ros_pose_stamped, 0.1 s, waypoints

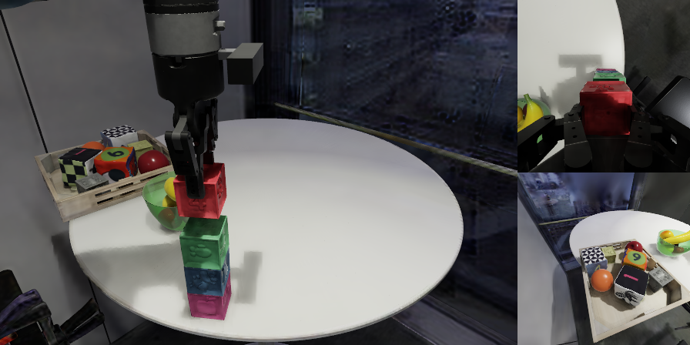R 408 -141 238, 0 0 -100, -78 -62 0, 43. Camera 184 -479 461, 61 63 -48, 71 -70 -1
pose: {position: {x: 0.4084, y: -0.1411, z: 0.2382}, orientation: {x: 0.900, y: -0.436, z: 0.002, w: 0.001}}
gripper: {position: 0.0426}

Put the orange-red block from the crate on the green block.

pose: {position: {x: 0.4036, y: -0.1440, z: 0.2355}, orientation: {x: 0.897, y: -0.442, z: -0.001, w: 0.000}}
gripper: {position: 0.0027}
